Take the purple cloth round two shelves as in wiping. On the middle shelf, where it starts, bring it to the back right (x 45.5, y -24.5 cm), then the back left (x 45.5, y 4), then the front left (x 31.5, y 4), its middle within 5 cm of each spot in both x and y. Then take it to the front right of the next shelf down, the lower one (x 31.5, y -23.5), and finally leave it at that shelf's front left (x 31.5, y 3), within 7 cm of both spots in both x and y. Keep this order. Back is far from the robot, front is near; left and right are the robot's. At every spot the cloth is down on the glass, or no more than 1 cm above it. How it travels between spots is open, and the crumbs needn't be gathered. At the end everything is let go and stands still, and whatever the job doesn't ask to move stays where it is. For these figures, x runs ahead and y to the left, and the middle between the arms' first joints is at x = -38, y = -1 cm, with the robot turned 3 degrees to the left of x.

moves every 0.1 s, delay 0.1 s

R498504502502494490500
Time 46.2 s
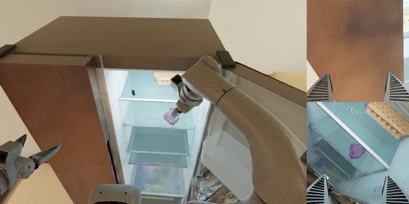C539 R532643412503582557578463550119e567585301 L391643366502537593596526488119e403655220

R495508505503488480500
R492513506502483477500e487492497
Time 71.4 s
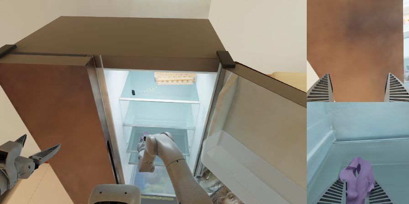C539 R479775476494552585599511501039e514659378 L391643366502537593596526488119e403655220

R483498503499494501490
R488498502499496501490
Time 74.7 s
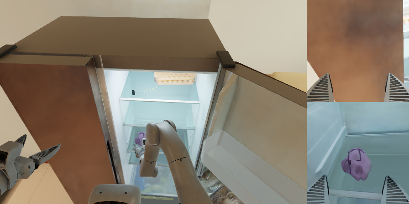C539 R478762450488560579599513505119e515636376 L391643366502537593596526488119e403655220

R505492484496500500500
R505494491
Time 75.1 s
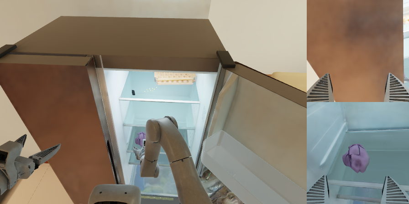C539 R479761445488563576599513505119e515631374 L391643366502537593596526488119e403655220

R501498501
R501498500
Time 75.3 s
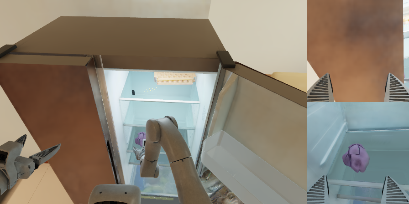C539 R479761445488563576599513505119e515631374 L391643366502537593596526488119e403655220

R501498500
R501498500
hold
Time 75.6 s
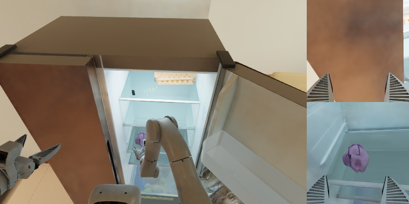C539 R480760445488563577599513505119e515631374 L391643366502537593596526488119e403655220

hold
hold
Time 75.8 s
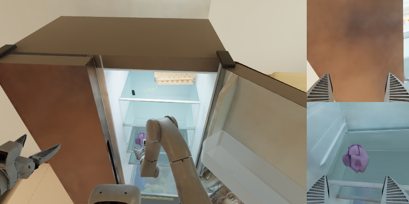C539 R480760445488563577599513505119e515631374 L391643366502537593596526488119e403655220

hold
hold
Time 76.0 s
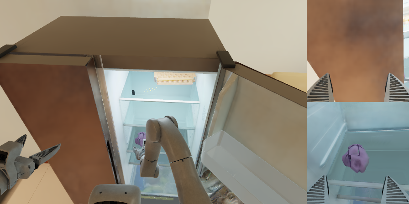C539 R480760445488563577599513505119e515631374 L391643366502537593596526488119e403655220

hold
hold
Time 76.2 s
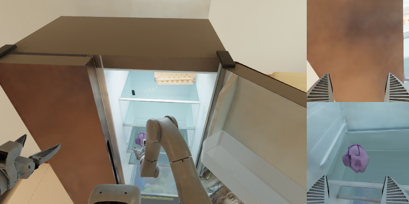C539 R480760445488563577599513505119e515631374 L391643366502537593596526488119e403655220

hold
hold
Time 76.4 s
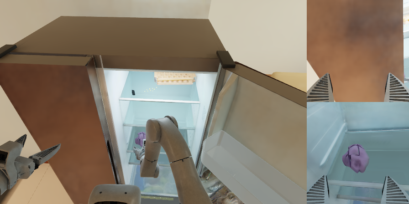C539 R480760445488563577599513505119e515631374 L391643366502537593596526488119e403655220

hold
hold
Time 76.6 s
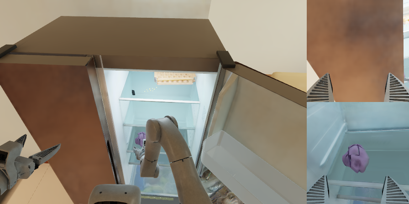C539 R480760445488563577599513505119e515631374 L391643366502537593596526488119e403655220

hold
hold
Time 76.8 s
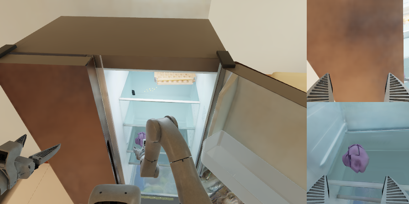C539 R480760445488563577599513505119e515631374 L391643366502537593596526488119e403655220

done
